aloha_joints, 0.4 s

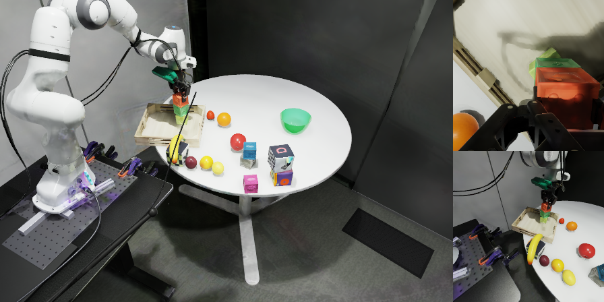R joints 8 31 -16 -111 12 140 1, 618 -74 146, 0 -1 -100, 25 97 -1, 49. Camera -551 -917 1039, 68 34 -65, 46 -89 1
[0.144, 0.542, -0.272, -1.930, 0.208, 2.443, 0.022, 0.55]

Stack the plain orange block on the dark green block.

[0.144, 0.542, -0.272, -1.927, 0.208, 2.443, 0.022, 0.17]
